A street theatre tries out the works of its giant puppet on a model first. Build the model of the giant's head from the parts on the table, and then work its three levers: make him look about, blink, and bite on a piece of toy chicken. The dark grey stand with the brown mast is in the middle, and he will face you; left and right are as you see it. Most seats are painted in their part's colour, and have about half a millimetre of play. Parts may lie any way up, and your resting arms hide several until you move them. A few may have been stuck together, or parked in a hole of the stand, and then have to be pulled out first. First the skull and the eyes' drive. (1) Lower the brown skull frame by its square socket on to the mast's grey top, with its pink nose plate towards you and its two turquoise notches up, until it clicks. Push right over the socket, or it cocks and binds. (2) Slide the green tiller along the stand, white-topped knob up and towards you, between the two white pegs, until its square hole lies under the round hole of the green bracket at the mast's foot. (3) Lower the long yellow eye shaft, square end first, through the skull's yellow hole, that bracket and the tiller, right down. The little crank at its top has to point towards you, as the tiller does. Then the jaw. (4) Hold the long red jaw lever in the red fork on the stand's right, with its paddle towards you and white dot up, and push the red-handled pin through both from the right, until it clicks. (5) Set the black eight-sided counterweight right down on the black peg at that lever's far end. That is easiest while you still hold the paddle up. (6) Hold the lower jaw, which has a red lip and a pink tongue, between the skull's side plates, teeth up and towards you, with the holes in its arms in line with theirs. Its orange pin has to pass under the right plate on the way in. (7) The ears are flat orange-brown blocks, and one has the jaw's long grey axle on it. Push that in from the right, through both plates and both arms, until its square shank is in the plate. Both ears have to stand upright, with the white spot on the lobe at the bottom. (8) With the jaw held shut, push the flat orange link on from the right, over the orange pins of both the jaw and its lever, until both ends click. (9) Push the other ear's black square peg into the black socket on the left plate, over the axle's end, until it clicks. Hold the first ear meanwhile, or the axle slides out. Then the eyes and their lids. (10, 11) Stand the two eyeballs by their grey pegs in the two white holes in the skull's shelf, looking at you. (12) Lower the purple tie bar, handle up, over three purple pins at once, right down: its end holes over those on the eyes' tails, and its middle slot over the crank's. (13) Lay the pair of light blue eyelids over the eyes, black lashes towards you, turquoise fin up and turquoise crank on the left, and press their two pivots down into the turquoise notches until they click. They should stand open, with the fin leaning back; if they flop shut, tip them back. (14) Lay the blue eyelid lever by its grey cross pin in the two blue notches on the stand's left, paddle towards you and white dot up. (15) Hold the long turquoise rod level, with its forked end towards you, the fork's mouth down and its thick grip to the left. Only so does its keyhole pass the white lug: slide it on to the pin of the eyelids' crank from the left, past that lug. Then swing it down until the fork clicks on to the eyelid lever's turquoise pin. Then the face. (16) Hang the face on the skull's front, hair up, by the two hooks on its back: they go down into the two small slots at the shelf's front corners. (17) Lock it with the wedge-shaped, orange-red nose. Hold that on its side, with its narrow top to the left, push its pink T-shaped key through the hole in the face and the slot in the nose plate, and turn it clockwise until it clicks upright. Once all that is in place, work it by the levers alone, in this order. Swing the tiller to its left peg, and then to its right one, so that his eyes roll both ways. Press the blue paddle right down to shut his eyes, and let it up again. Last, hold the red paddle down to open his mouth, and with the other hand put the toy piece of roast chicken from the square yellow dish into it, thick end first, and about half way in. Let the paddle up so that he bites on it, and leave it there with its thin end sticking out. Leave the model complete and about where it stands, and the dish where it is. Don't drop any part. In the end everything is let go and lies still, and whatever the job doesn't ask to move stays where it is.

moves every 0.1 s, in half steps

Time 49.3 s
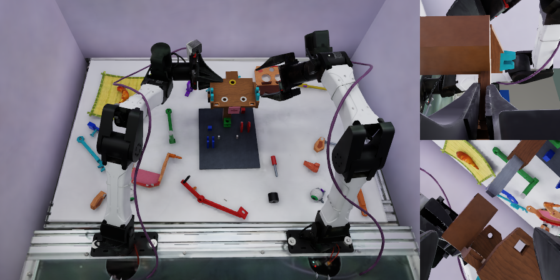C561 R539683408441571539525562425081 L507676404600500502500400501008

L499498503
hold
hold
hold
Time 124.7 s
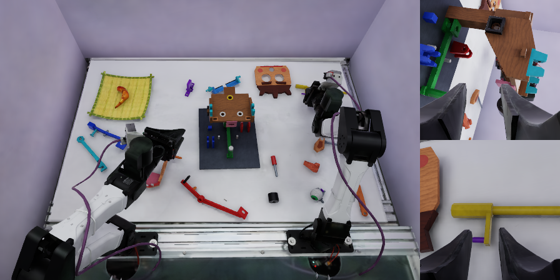C561 R598726439504518598599515493023 L475698369534531589516405527032

R499550522489500506500
R498564511485500505500
R497558510487500505500
R498548511489500504500
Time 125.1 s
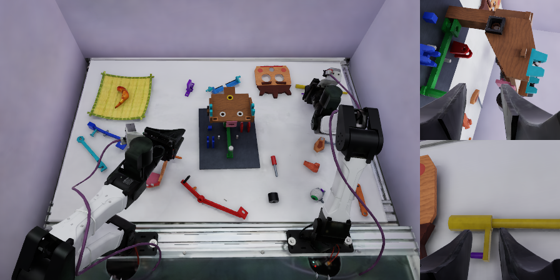C561 R598728442504518598598516493023 L475698369534531589516405527032

R498548511489500504500
R497550510487500505500
R496552508486500503500
R496554508486500503500
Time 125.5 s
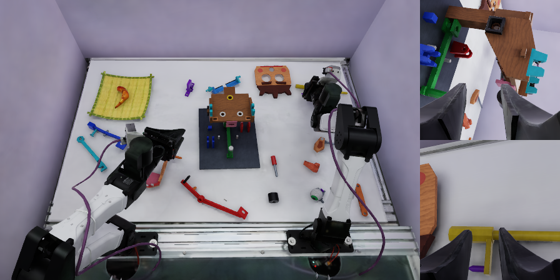C561 R598727445504517599598516493023 L475698369534531589516405527032

R496554508486500503500
R498556505484500504500
R497554499484500504500
R498552494484500504500
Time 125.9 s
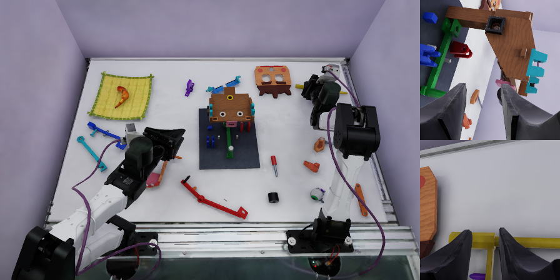C561 R598728447504517599599516494023 L475698369534531589516405527032

R497552492486500503500
R497552492486500503500
R498550494486500503500
R498546494486500503500
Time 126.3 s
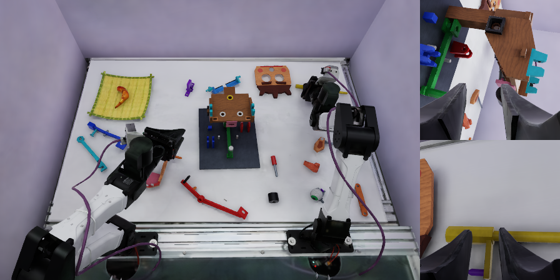C561 R598731446503520598598516493023 L475698369534531589516405527032

R498532494491500503500
R499512498
hold
R501494502
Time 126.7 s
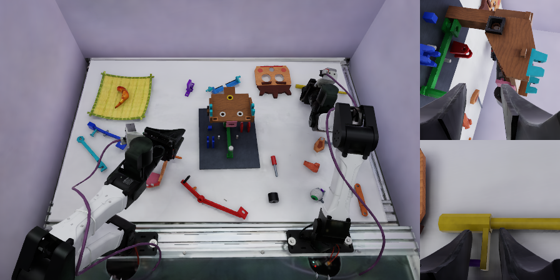C561 R598735446503524597598517492023 L475698369534531589516405527032

R501494502
R501496502
R501496502
R501496502
R500496500
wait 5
R500498500502500499477
R500498500502500499477
R502498499502500499486
